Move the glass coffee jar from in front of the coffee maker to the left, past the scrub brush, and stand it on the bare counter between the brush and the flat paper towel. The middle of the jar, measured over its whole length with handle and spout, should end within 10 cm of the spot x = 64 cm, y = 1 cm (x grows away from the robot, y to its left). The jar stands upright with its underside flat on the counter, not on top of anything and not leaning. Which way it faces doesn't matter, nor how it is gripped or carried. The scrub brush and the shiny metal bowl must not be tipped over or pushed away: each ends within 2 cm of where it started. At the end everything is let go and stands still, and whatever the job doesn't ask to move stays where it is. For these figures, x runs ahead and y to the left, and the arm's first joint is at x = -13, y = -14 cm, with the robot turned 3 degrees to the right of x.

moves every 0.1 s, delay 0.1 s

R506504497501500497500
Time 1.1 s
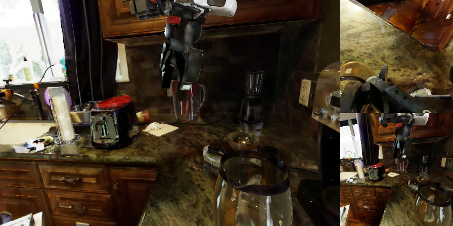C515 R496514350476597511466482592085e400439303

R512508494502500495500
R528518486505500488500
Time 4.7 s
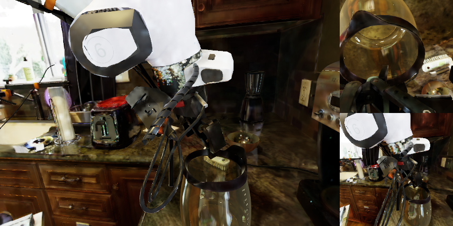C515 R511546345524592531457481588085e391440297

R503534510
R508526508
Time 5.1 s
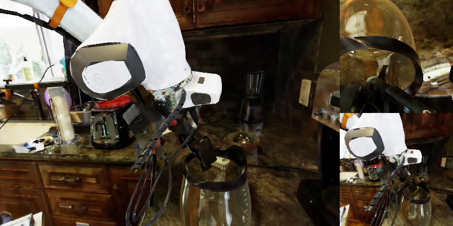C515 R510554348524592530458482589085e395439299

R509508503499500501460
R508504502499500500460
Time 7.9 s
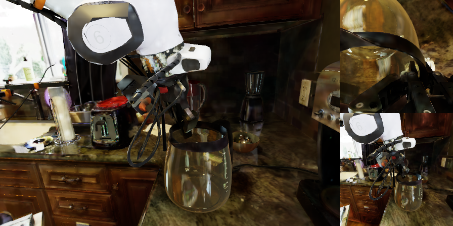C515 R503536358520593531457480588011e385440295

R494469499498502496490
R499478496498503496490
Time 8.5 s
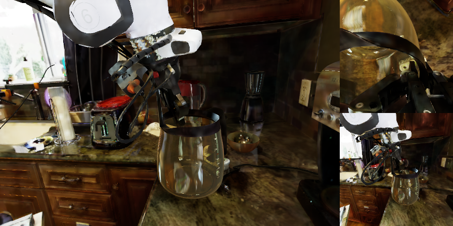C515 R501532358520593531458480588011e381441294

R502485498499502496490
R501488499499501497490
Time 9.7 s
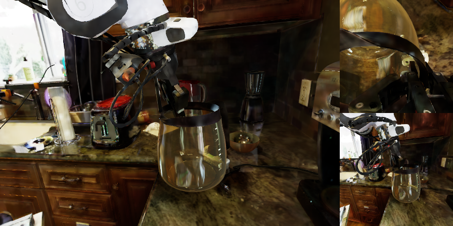C515 R501528357524593529458483589011e378441293

hold
hold
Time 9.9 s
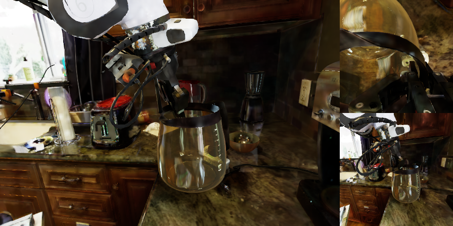C515 R501528357524593529459483589011e378441294

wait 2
R502500506
R503500512
R505499527501497500490
R508499541501496499490
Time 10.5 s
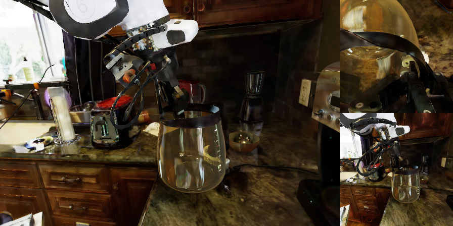C515 R501529358523593529458483589011e379441294

R512498561501493500490
R516498575501491500490
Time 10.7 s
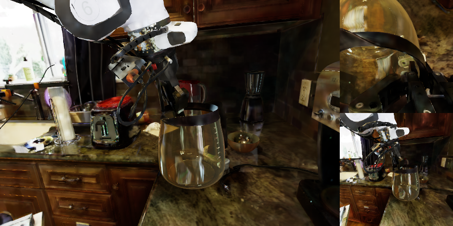C515 R501529364523593529455484588011e382441296

R518498586502489501490
R520499591502487501490
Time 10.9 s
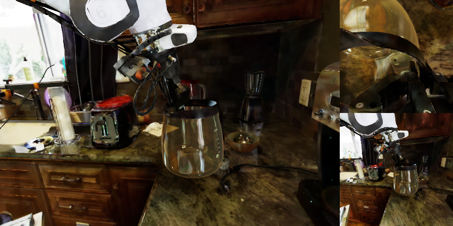C515 R502528374522593529449485585011e387440299

R521499592503486501490
R522500592503484501490
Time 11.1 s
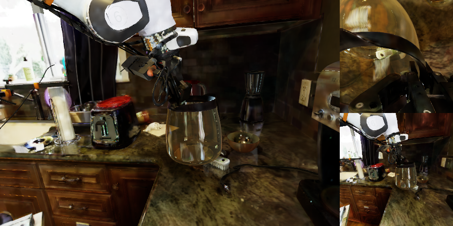C515 R504528387520593531444485581011e394439304

R522500591503483501490
R522500591502483502490
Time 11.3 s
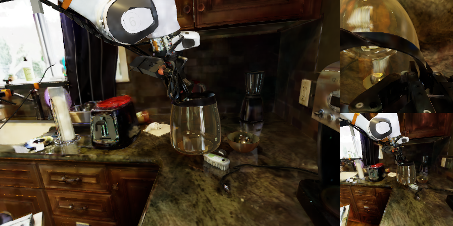C515 R506528399518593533438485577011e401440309

R521499591502483502490
R519499591501483503490
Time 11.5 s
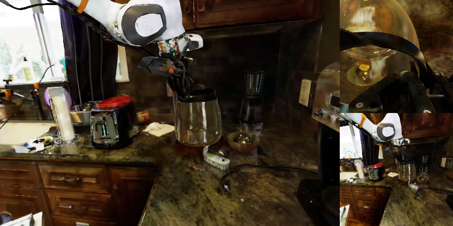C515 R509529411515593534432485571011e408441316

R518504591501484503490
R517508591501485503490
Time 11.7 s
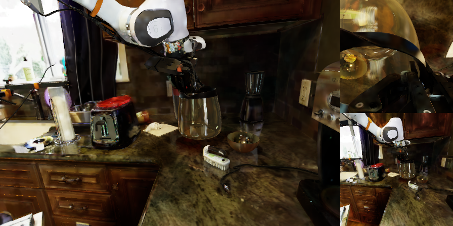C515 R511529423512593535426485566011e415444322

R516525583501488502490
R515540576501490502490
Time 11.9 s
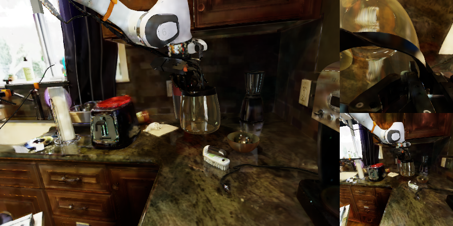C515 R513530434510593536423484561011e421448329

R512553557500493502490
R511559541500495501490
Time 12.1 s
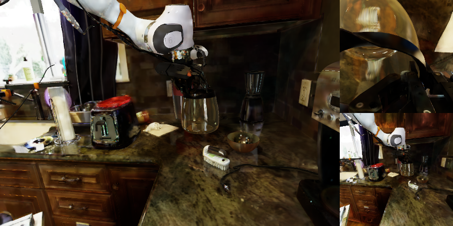C515 R514538443507593536421483559011e427453335

R510550527
R507539518
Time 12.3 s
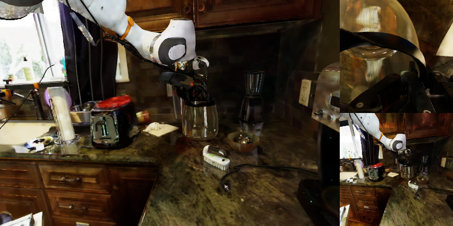C515 R515548446506593536420483558011e431457339

R504524513
R501514511
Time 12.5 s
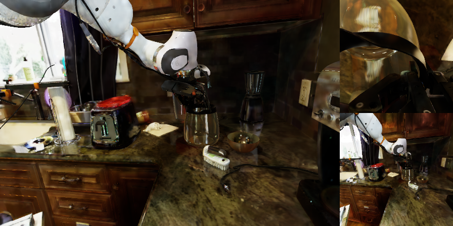C515 R516553447506593535420483558011e433459341

R500508510
R499508510
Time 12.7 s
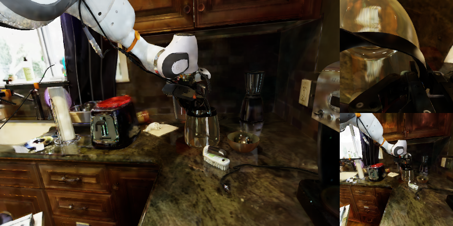C515 R517555447506593535420483558011e434460342

R498506509
R498504509
